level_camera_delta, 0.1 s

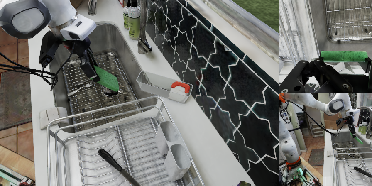R -151 504 520, 28 96 -2, -22 9 97, 68. Camera 920, 0 76 65, 100 0 0

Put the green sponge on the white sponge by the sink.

R459501483505528494485
